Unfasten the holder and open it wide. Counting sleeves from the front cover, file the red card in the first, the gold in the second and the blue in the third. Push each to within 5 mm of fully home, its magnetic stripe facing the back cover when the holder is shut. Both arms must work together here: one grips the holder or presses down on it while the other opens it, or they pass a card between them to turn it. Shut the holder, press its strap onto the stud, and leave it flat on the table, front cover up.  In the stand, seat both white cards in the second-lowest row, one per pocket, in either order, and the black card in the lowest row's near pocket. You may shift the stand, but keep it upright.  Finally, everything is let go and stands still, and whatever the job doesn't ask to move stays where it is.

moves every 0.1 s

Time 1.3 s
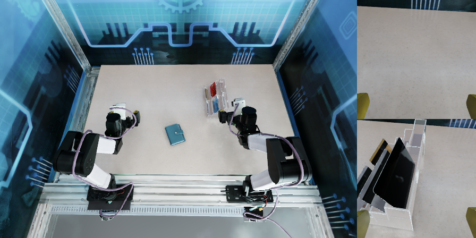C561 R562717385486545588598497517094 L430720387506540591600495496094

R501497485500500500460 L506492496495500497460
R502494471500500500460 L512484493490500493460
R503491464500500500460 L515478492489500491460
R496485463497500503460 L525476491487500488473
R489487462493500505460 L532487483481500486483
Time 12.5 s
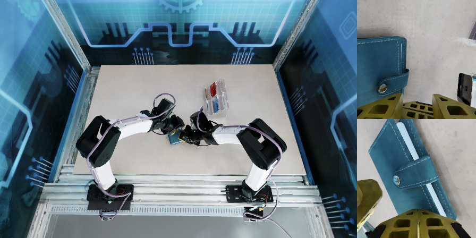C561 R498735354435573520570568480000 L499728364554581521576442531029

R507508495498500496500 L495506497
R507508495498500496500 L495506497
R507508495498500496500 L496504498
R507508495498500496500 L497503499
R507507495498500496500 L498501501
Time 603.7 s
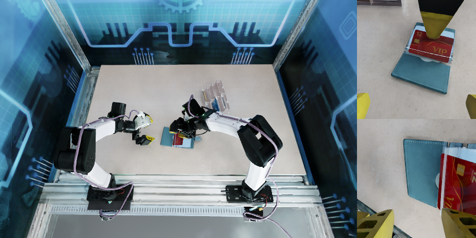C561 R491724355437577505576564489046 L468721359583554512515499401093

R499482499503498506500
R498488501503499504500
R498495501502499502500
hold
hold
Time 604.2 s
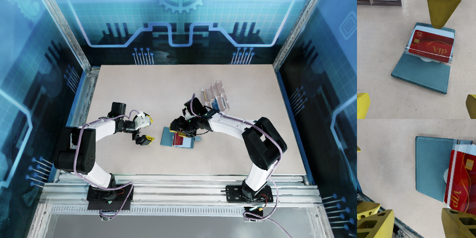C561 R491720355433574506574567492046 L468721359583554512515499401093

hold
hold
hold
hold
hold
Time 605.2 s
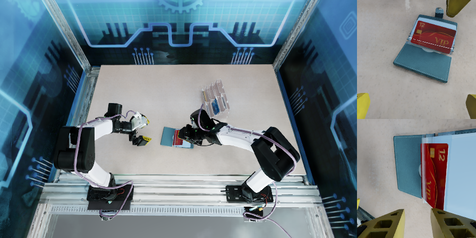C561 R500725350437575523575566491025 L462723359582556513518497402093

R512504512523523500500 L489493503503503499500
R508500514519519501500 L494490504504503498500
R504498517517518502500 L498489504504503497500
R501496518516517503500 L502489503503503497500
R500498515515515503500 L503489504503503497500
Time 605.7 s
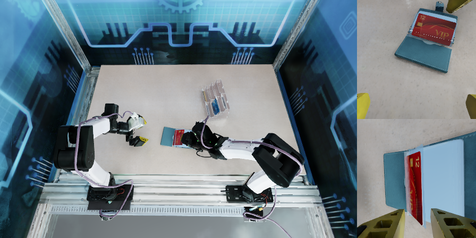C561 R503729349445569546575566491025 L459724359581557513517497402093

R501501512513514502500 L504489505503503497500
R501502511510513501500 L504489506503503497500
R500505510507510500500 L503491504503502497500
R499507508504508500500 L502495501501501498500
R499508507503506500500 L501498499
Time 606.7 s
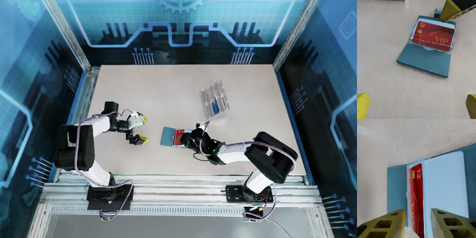C561 R503730352448562559573568492025 L460721360583554512515499401093

R501507501500503499500
R501507501500503499500
R501506501500503499500
R501503501
hold
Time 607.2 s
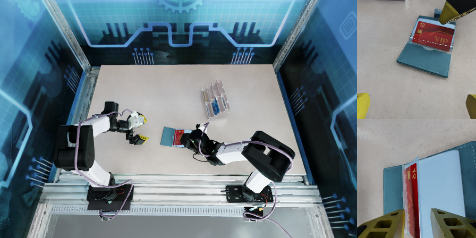C561 R503732352450563560573568490025 L460721360583554512515499401093

hold
hold
hold
hold
R496502500
R493504500
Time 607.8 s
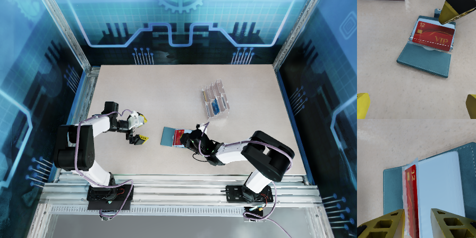C561 R503732352450562561573568490025 L460721360583554512515499401093

R492503500
R492503500
R492503500
R491504501498499498500
R491500500497499498500
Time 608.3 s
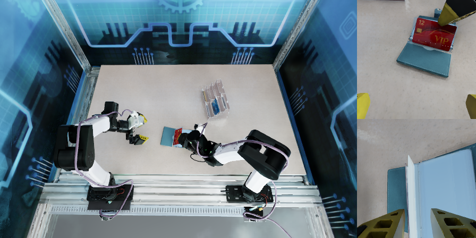C561 R500732353450560562572569491025 L460721360583554512515499401093

R492497500497499498500
R495497499497499498500
R496498499497499498500
R497497500
R497497500
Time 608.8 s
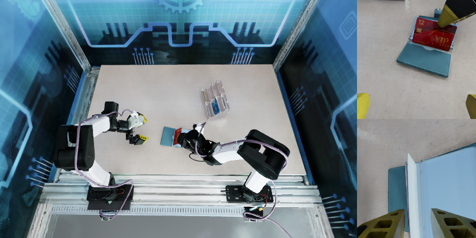C561 R499732353450561561572568490025 L460721360583554512515499401093

R497497500
R497497499
R497497499
R498497499
R498497499
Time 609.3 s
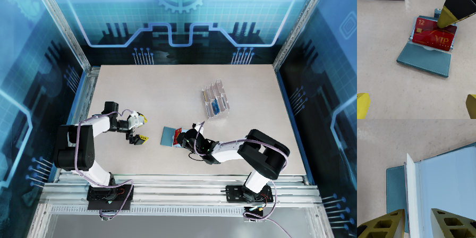C561 R499732353452564560574567489025 L460721360583554512515499401093

R498497499
R498496499
R498497499
R498497500
R498496501
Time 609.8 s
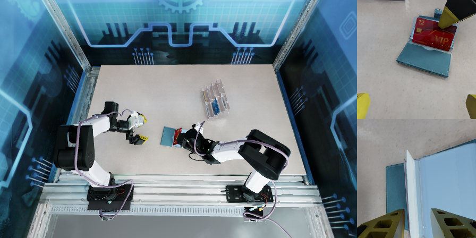C561 R499732352451564559574567489025 L460721360583554512515499401093

R498496502
R499497502
R499497502
R499498502
R499498502
R499498502
R499498502
R499498501
R499498501
R499498501
R499498501
R499498501
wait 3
R499499500501500500495
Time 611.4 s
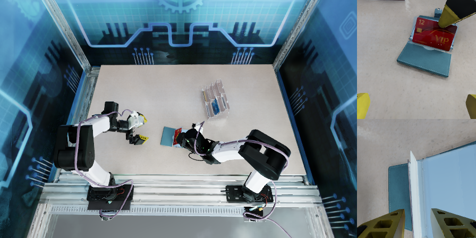C561 R498731353450563559573567490024 L460721360583554512515499401093

R497498499501500500495
R497498499500501500494
R499499500500501500494
R501500501500502499494
R503502501500501499494
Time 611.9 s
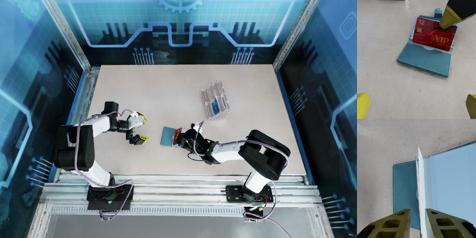C561 R497730352449562559572568490013 L460721360583554512515499401093

R503502501500501498495
R503502501500501498495
R503502501500501498495
R503502500500501499495
R503502500
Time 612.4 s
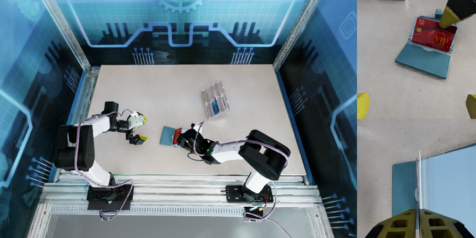C561 R497730352449562560573568490003 L460721360583554512515499401093

R503502500
R503502500
R503502500
R502502500500501499507
R502502500
R502502499
R501502499
R501502499
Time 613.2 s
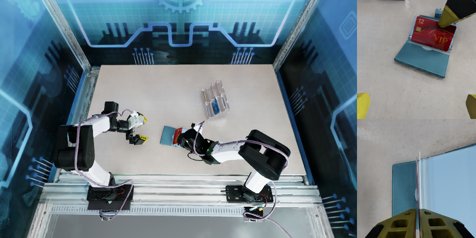C561 R497730353450562561573568490003 L460721360583554512515499401093

R501502498
R501502498
R501502498
R501502499
R501502499
R501502498
R501502499
R501502499
R501502499
R501502499
R501502499
R501502499
R501502499
R501502499
R500499499499499496500
R500496499498499492500
R499493499498499489500
R497489501499499488500
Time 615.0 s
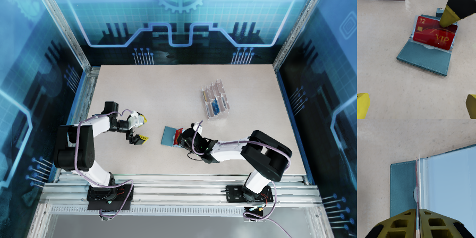C561 R498730352454567559577563488003 L460721360583554512515499401093

R495489502499499484500
R493490502499499480500
R492490502499499477500
R494495503498500474500
R498503503497500471500
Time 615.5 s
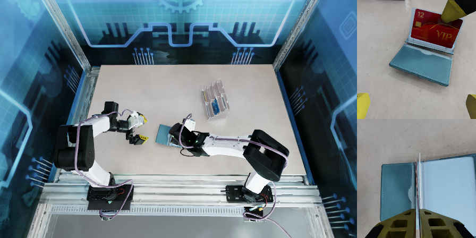C561 R493724353468576557588546488003 L460721360583554512515499401093

R502507502496500469500
R504506501497500469500
R505504500497500469500
R505503500497500469500
R506502501497500469500
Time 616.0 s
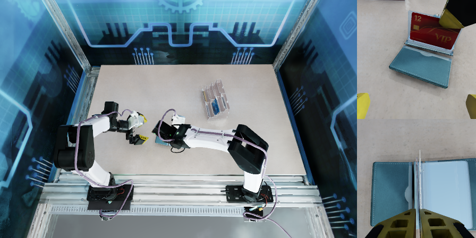C561 R489723353492584553598517487003 L460721360583554512515499401093

R509504500498501476500
R512505499499501482500
R513506499499501488500
R509505501500501491500
R505504503500501493500
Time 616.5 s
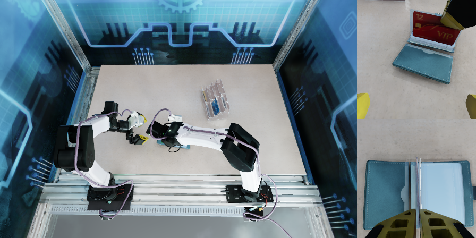C561 R490723353503586552599504487003 L460721360583554512515499401093

R503504503501501494500
R502504503501500496500
R502503501
hold
hold
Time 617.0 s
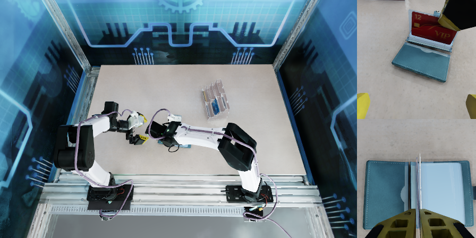C561 R491724354507585552599500487003 L460721360583554512515499401093

hold
hold
hold
R496502500499500492500
R492503501498500484500
R491505501497500479500
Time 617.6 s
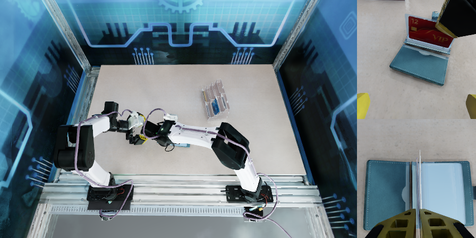C561 R487724355513584552599492488003 L460721360583554512515499401093

R498505498497501478500
R508503496497502479500
R511502496497502479500
R511502496496502478500
R510503496496502477500
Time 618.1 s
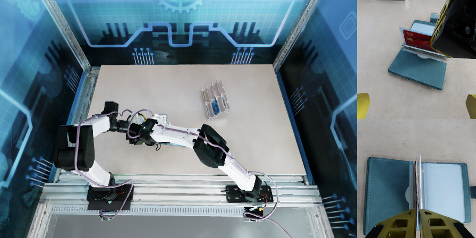C561 R482726356530581550595472489003 L460721360583554512515499401093

R513502495497502482500
R517500494498501487500
R519497494498501491500
R515497496498502493500
R514498496498502494500
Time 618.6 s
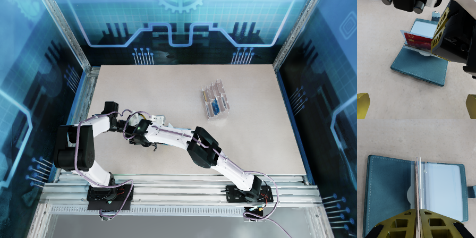C561 R482727355538578549592463489003 L460721360583554512515499401093

R513498497498502495500
R510499498498501496500
R507500498499501497500
R505501499
R503501499
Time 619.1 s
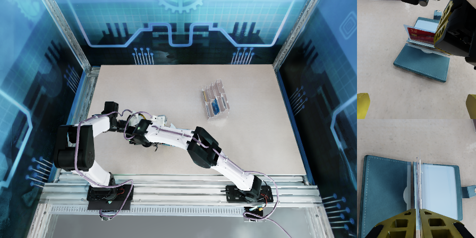C561 R485726354541577548591459488003 L460721360583554512515499401093

R502501500
R501502500
R501502500
R500502499
R500502499
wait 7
R500502500499500500527
R500501500499500500527
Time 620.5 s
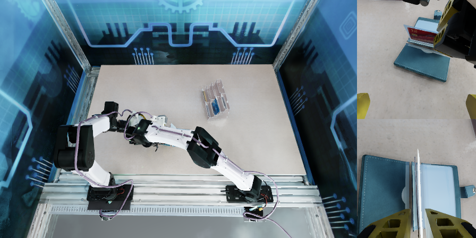C561 R485726354542577548590458488021 L460721360583554512515499401093

R499501500500500501517
R497500500
R497500500
R498500501
R498500501
R498500501
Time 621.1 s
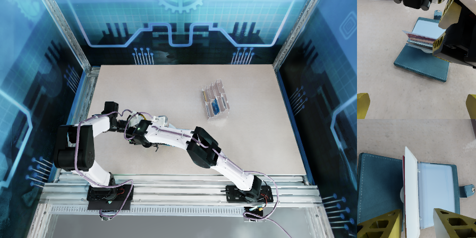C561 R486727354543577547590457488030 L460721360583554512515499401093

R497499501
R497498501
R497498501
R498497501
R498497501
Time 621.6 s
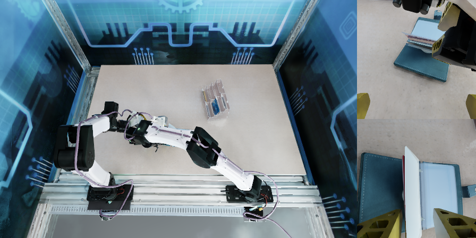C561 R485728354542577548590458488030 L460721360583554512515499401093

R499497500
R499497500
R499497500
R500497500
R500497500
R500497500
R500497500
R500497500
R500497500
R500497500
R500497500
R500497500
R500497500
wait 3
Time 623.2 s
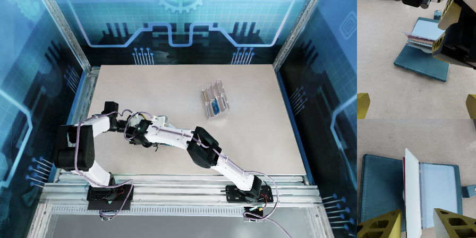C561 R485727354541577548590459488030 L460721360583554512515499401093

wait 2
R497500500499500508500
R493500500499500516500
R488499501500500523500
R480497505501501529500
R480499508502501523500
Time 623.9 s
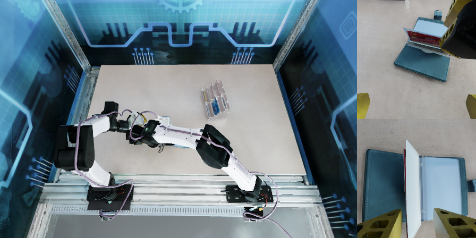C561 R486725352528584547596475488030 L460721360583554512515499401093

R481502508500500522500
R483503507498499522500
R487502505497499523500
R485496507497499526500
R482493507498499528500
